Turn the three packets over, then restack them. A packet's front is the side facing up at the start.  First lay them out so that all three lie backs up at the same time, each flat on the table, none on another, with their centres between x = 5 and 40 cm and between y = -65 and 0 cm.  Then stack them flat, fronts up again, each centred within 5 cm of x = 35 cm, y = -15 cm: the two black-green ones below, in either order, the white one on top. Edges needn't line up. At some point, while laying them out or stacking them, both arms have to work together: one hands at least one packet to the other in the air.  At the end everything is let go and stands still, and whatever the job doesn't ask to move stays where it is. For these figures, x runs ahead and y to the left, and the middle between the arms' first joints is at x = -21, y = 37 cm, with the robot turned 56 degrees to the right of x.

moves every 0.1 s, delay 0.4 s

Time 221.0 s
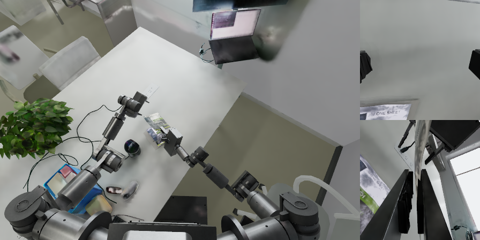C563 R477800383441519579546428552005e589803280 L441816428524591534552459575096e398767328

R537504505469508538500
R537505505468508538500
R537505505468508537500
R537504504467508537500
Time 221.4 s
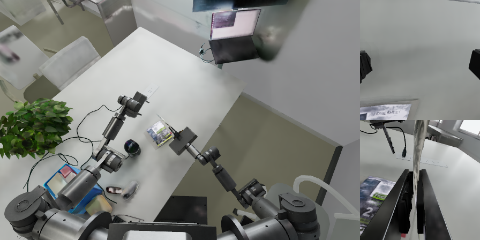C563 R491801385438520576576488564005e595806273 L441816428524591534552459575096e398767328

R537503504467509537500
R535504505467510536500
R534505506466509535500
R516516511465511519500
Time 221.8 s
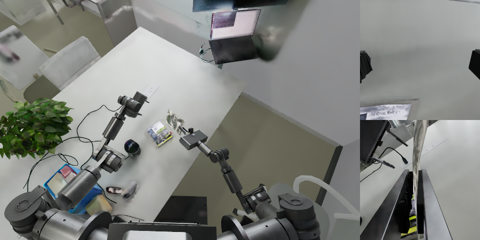C563 R507803387435522573567561542006e598808266 L441816428524591534552459575096e398767328

R500528515462511503500
R495522512476506500500
R495516508490503499500
R498513502495501499500
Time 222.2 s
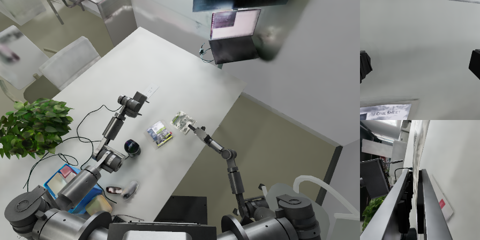C563 R519810391437539567535592480006e589806264 L441816428524591534552459575096e398767328

R499506500
R500504500
hold
hold
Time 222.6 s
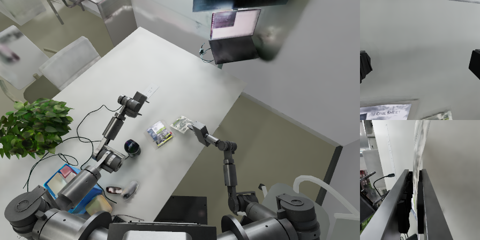C563 R517816393440550563534587464006e580802270 L441816428524591534552459575096e398767328

hold
R501500500500500500514
R501501500
R501503499501500500513
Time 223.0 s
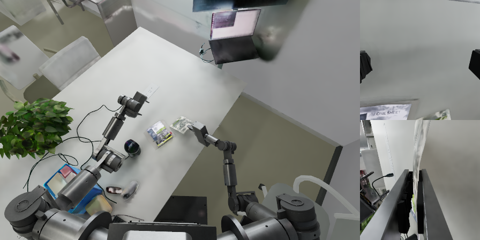C563 R517817393440550563534587464006e580802270 L441816428524591534552459575096e398767328

R502504498500500500508
R503505497500500500529
R503505497500500500527
R503506496500500500534
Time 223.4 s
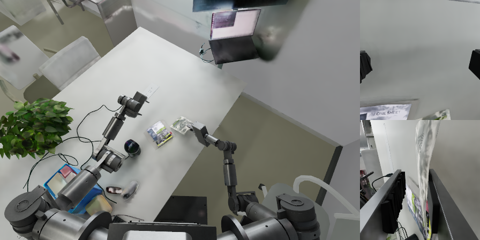C563 R518817393440550563534587464026e580802269 L441816428524591534552459575096e398767328

R503506497500500500528
R507504492500500500520
R512500487500500500514
R500486483
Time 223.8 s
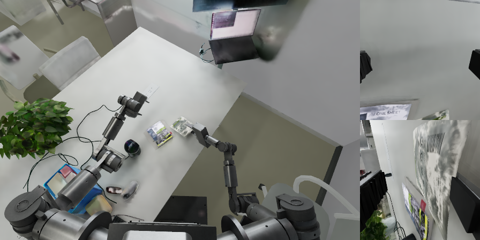C563 R519820392440550563534587464077e582803267 L441816428524591534552459575096e398767328

R486472482
R466475480501502501500
R451483478502503501500
R444492475502504502500 L509500493
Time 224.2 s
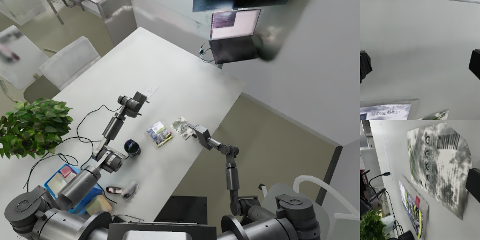C563 R521818387440550563535587464096e580804263 L441816428524591534552459575096e398767328

R441498474502505503500 L518500486
R447501475501504503500e483493477 L534501475
R453501478501503502500e491496485 L548500465
R469502486 L539500471
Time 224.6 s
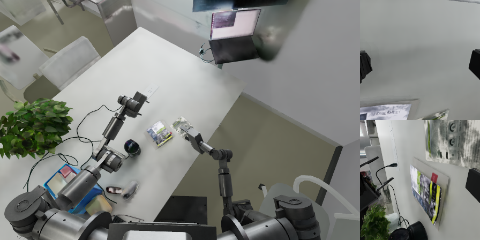C563 R503810378443547567532588465096e570801254 L442815427524591534552459575096e400768327

R481500491501501501500 L525501481
R492500496 L512501491
R498501498e506504504 L503501498
Re507505506
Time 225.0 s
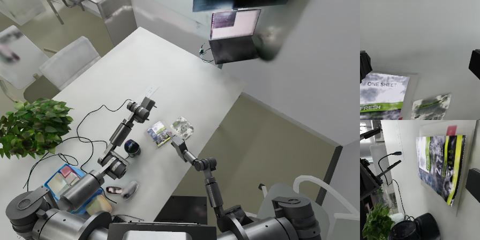C563 R484810369445545571528590465096e562798245 L458815415524591534552459575096e406771322

hold
hold
hold
hold
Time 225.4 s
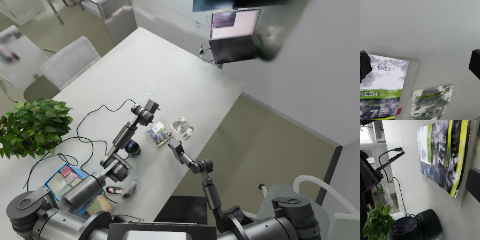C563 R482811368445543572527590466096e561797244 L461816413524591534552459575096e408772319

hold
R499500501 L501505500
R499501502 L502510500
R498504504 L503513499500501501500
R497505505e512507516 L504515499
R496506506e514508519 L503511500
R496507509 L501508500
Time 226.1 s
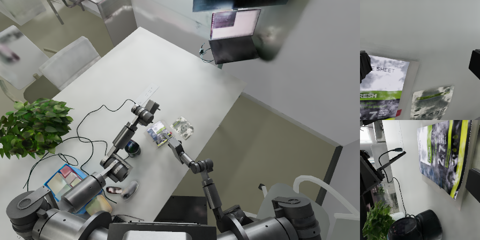C563 R481811368445543572527590466096e563798246 L462818413524591534552459575096e409772319

R496507509500501500500 L500507500e493501503
R496507508 L500506499e493501503
R495506507e507503515 L499505500
R496505506e510504516 L500505500
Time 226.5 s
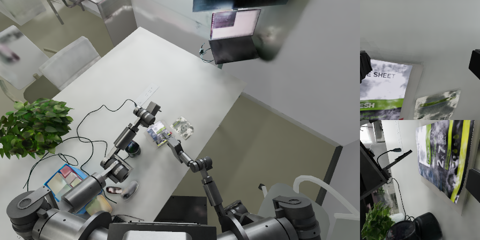C563 R480814371446543572527590466096e566800251 L463823413524591533553459575096e408773319

R499504505 L499504500
R499502503 L500503500
hold
hold
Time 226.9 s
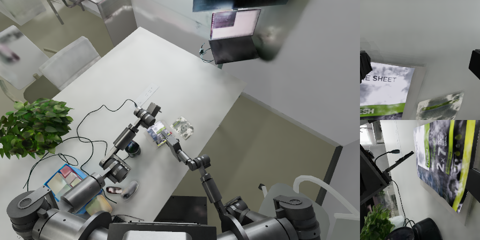C563 R478816374446543572526590465096e566800254 L463825413524591534553459574096e407773319

hold
hold
hold
R496501506500501500492 L500501500
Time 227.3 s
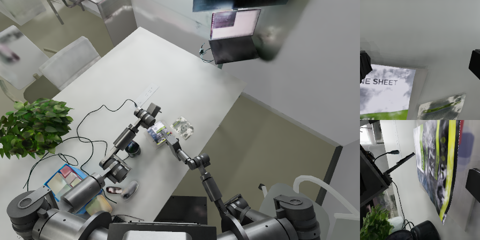C563 R478817374446543572526590465096e567800256 L463826413523591533553459575096e407773319

R492503511500501500492
R491502512
R492502512e502497519
R495501506500500500460e506500515
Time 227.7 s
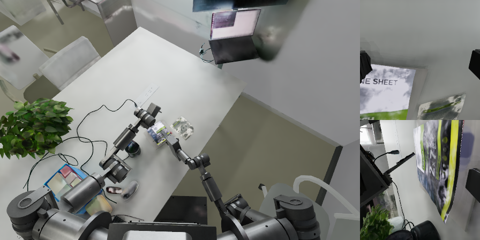C563 R476817376447544573526590465091e567799258 L463826413523591534553459574096e407773319

R500500502500499499460
R500500501500499500460 Le494500503
R500500501500500500460 Le494500504
R500500500500500499472
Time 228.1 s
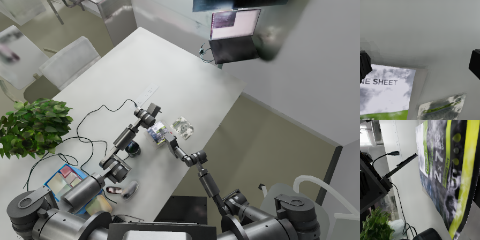C563 R474818379446544572526590465059e566798262 L463826413523591533553459575096e406773319

R500500500500500500486
Re507502506 L500499499
Re507503507
hold
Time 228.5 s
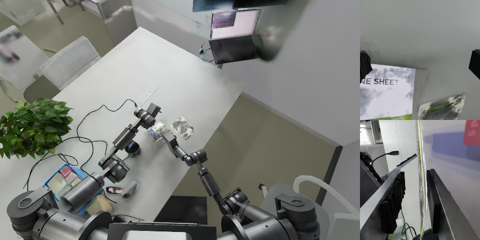C563 R474818380446544572526590465008e567799264 L463826413523591534553459575096e405773319

hold
R500500500500500500506
hold
hold
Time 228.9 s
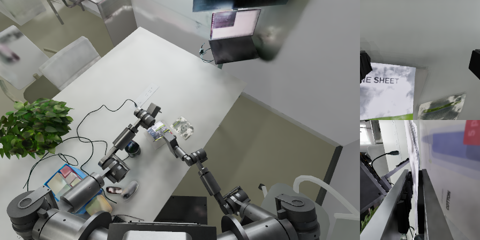C563 R474818380446544572526590465006e568799265 L463826413523591534553459574096e405773319

hold
hold
hold
L496490507
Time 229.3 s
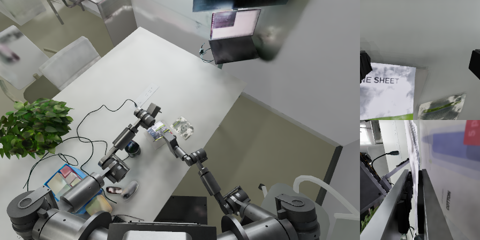C563 R474818380446544572526590465006e568799265 L463826413523591534553459574096e405773320

L491480513
R501493497503500502500 L471478509
R503486495505500504500 L453481502
R506477492513498500500 L459493496
R508468490522496496500 L470502493500499500500
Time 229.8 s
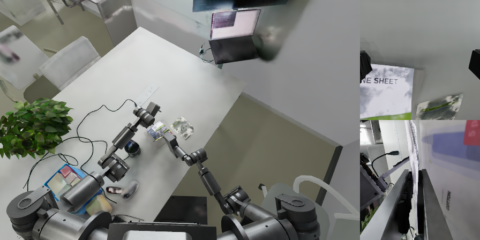C563 R474818380446544572526590465006e569800265 L461822416523591533553459575096e403773321

R508474496528491484500e535512510 L485503495
R508479504533489472500e542509530 L496501499
R509488520533489464500
R508499531530489460500
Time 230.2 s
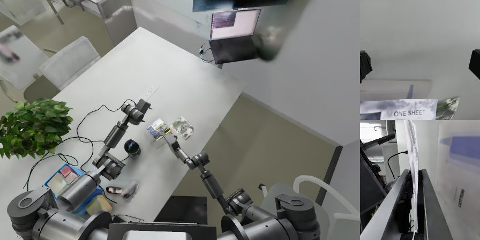C563 R476806377443525578531595492006e578803266 L444817414523591533552459575096e395777321

R508500537529489459500
R509500538530489459500
R509499538530489459500
R509498538530489460500
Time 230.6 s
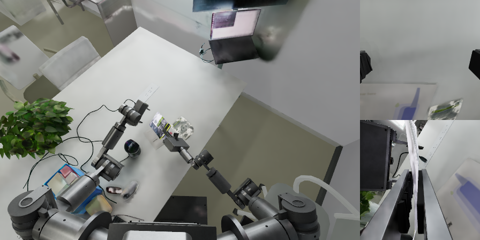C563 R479802385440519578571557541006e593801284 L443818414523591533552459575096e394778321

R508499537530489460500e513469541
R509500537530489460500e507470534
R508501536530488461500
R508500537530488460500
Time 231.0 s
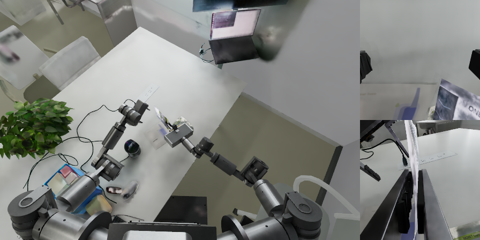C563 R482803399439520576577493564006e602790306 L443818414523591533552459575096e394778321

R508500536529488461500
R507502535529488461500
R499515531514488461500
R491527528500488458500
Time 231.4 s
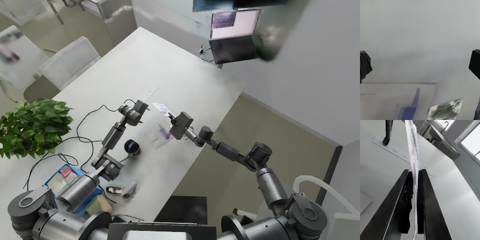C563 R485804415437522575538425554006e604777321 L443818414523591533552459575096e394778321

R489529521496489466500e446478504
R487528514495490474500e447482499
R489520506497492485500e461491495
R493512501499497495500e478500493
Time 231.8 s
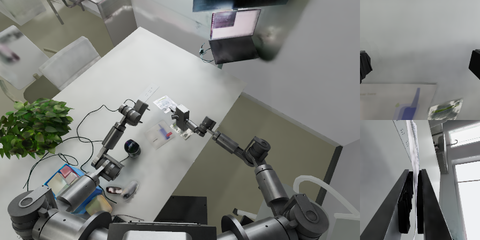C563 R486809427440534573491407536005e597770325 L443818414523591533552459575096e394778321

R498504499
hold
hold
hold
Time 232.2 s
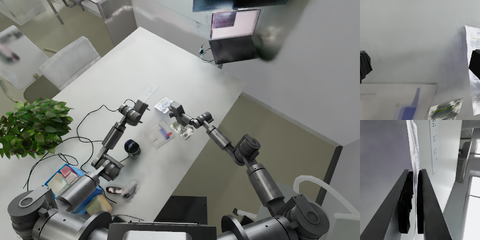C563 R483817430444550566468413538006e585767325 L443818414523591533552459575096e394778321

R500501500500500500514
R500502499
R501503498500499500515
R502504498499500500511
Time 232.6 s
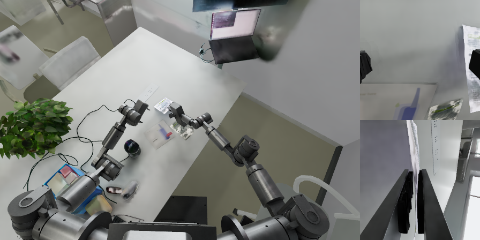C563 R483817430444550566468413538006e584767324 L443818414523591533552459575096e394778321

R503506497500500500532e496511490
R503506497500500500529e495514487
R504507496499501500536
R503506496500500500530
